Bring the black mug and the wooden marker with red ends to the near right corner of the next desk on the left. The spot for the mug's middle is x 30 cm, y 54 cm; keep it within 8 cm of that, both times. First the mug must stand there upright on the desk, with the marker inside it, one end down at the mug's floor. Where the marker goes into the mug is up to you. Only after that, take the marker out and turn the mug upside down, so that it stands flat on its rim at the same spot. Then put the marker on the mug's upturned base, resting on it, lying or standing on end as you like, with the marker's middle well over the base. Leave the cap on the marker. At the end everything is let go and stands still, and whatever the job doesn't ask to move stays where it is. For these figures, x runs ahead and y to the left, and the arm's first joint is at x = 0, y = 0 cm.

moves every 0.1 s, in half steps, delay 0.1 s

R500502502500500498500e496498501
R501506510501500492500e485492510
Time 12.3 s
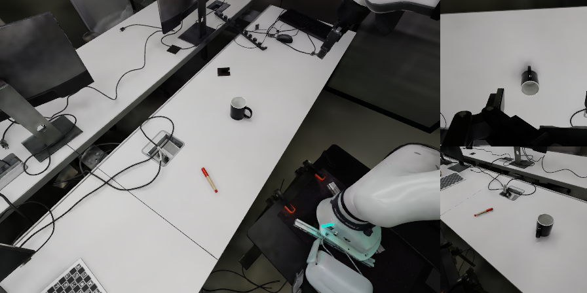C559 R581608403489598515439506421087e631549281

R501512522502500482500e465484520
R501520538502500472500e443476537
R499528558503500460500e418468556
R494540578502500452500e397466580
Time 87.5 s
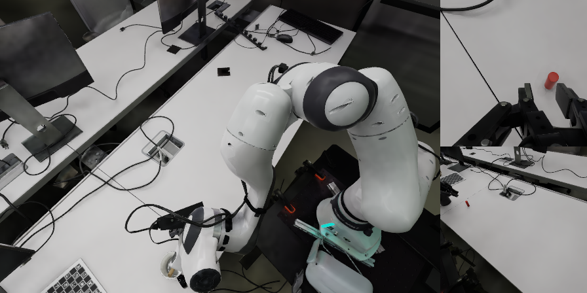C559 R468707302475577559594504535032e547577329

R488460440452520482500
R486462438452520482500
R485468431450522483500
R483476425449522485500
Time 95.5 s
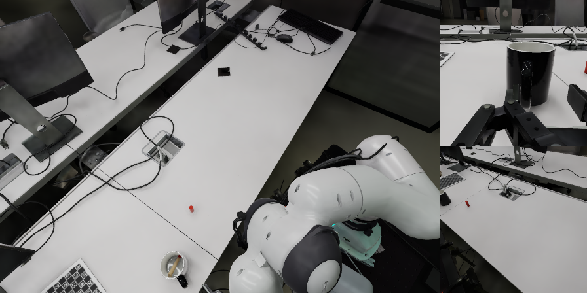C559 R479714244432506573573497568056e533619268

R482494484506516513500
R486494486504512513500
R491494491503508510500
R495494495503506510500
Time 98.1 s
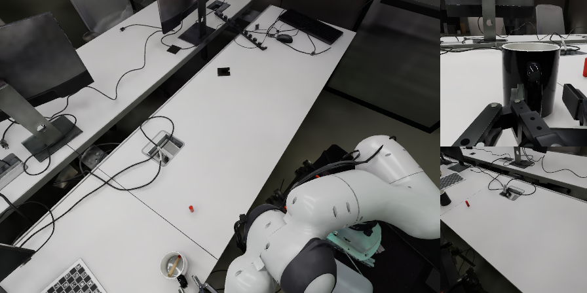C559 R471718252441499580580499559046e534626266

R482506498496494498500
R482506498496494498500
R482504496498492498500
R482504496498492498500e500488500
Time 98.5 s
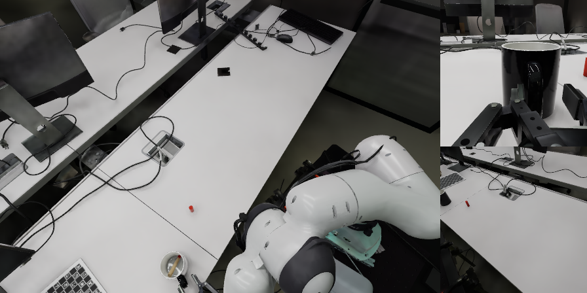C559 R470718253441499581581500559046e534626266

R484504496498492498460
R485502494498494498460
R487496492498494500460
R491494493500494500467
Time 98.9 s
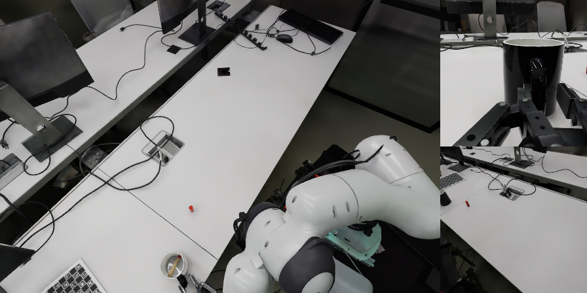C559 R469719253440500580580500560029e533626267

R495494495500496500476
R500496498502498500485
R502496498502498498485
R502496498502498498485
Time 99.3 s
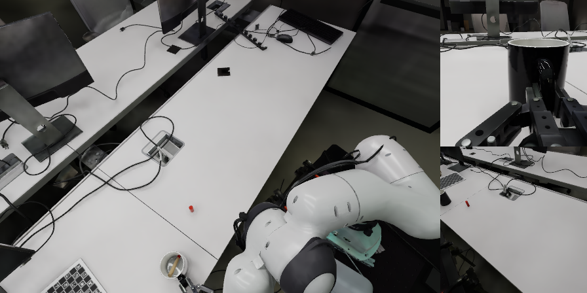C559 R468719252439501579579500561016e534625266

R502496500
R500496500
R500496500
R500496500
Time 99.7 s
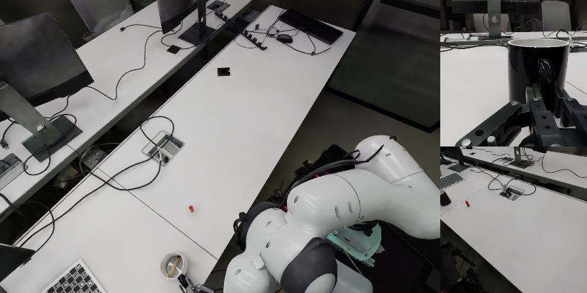C559 R468719252438501578578500562016e534624266

R501472504500502500490
R505446507498502498490
R521432527493506493490
R538424549488510486490
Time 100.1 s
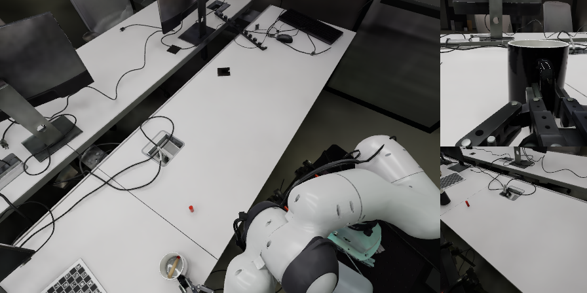C559 R468717252437501578578499563016e533622268

R554432569482512480490
R562442581481512477490
R564452581478510479490
R567460579478510481490
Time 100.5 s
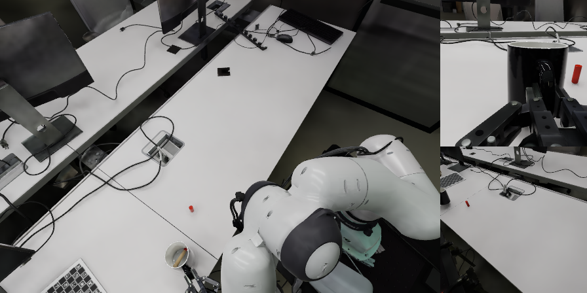C559 R475709260442512581581494558016e531609277

R569464577476510481490
R571464576476510481490
R553466555481508488490
R551464555481508488490
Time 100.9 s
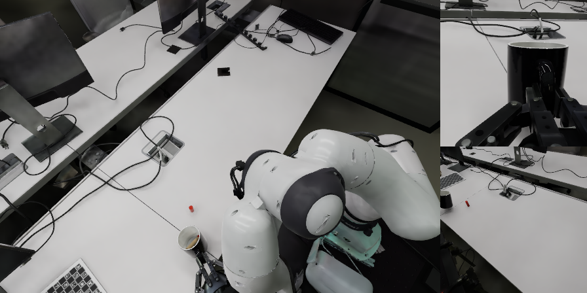C559 R484707271449526582582489555016e531597290

R553464555479510487490
R561462560478512483490
R544462548481510490490
R538460553480510485490e551418573
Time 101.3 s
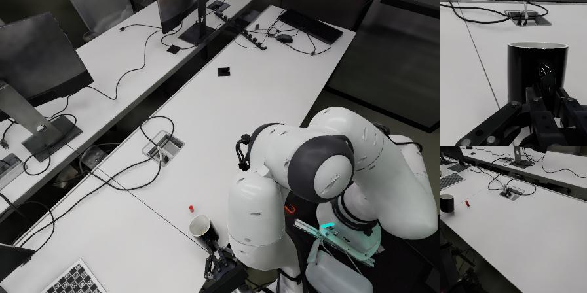C559 R492706279454537581583485553016e533590300

R535458559478510481490e563412579
R531458556478510481490
R521454569476512479490
R512454576475514475490
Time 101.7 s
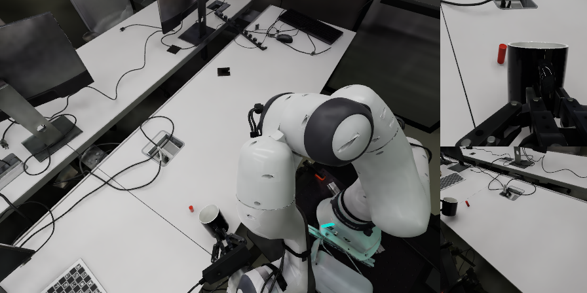C559 R500704290465551579584481550016e541579313

R501460557480510481490
R484460560476512479490
R470464561473512476490
R457464565470516470490
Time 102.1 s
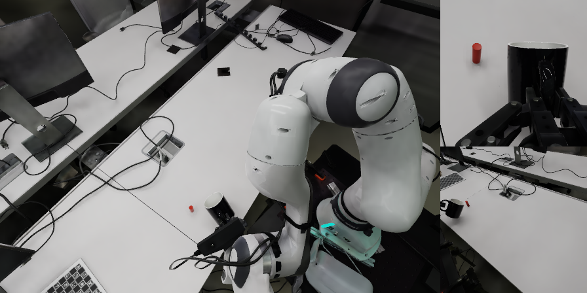C559 R502702302478563574584473547015e551571326

R446464574468516470490
R449466550475514479490
R444468547475514479490
R442468547471514476490
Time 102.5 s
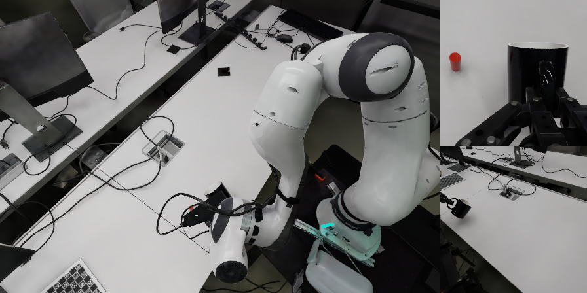C559 R500700314495574567582465545015e559568337

R446470527476512483490
R441474537472514480490
R442480541469516478490
R448484530472514480490
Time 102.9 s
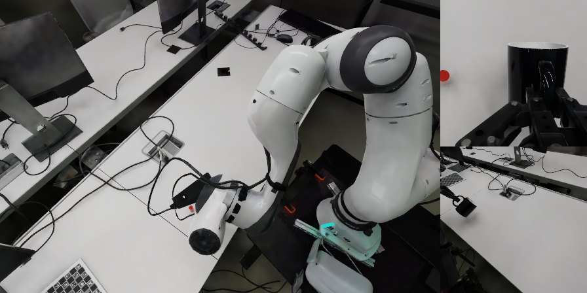C559 R497698323508580560579458545015e563569342

R448494532471516478490
R452502530473516478490
R456504527475516477490
R462510517476516479490
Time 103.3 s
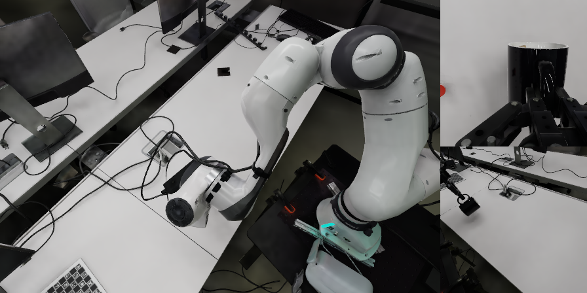C559 R493699329520584550576455546015e563573347

R467514508480514481490
R470514498482512486490
R472512494485510488490
R473508492485510488490
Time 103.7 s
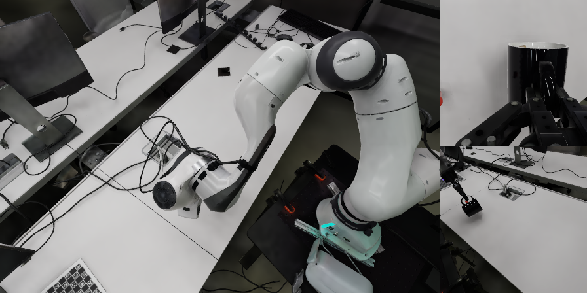C559 R492702331529586543574452546015e561579350

R474506497487510488490
R474506499487510488490
R476502499489510491490
R476496497491508493490
